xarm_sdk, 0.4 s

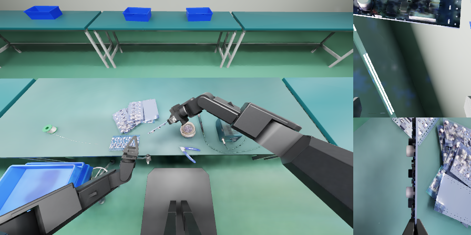R 489 61 203, -3 69 -72, 72 52 46, 2. L 393 237 186, 94 -17 31, 35 34 -87, 89. Base. Camera 220 26 702, 50 -1 -87, 0 -100 1
right.set_servo_cartesian([489.0, 60.7, 202.6, 147.4, -30.8, 144.0])
right.set_gripper_position(16)
left.set_servo_cartesian([393.1, 237.1, 186.5, -70.6, 21.9, -92.8])
left.set_gripper_position(756)
base.move(0.0, 0.0, 0.0)

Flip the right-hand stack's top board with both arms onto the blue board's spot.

right.set_servo_cartesian([495.2, 59.0, 199.7, 147.2, -28.8, 142.2])
right.set_gripper_position(0)
left.set_servo_cartesian([384.2, 284.2, 190.6, -71.1, 21.7, -97.1])
left.set_gripper_position(766)
base.move(-0.1, -0.1, 0.0)
